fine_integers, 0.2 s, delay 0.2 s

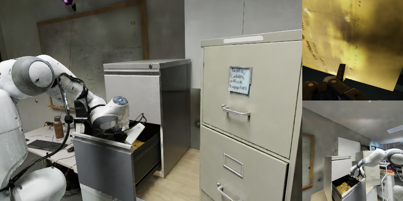R 563 157 231, 28 36 -89, -95 -5 -32, 87. Camera -174 -560 735, 81 54 -23, 55 -83 -5
56252,15748,23055,-19855,17817,437,8704

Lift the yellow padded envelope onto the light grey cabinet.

55894,15684,22566,-19944,17856,325,8748
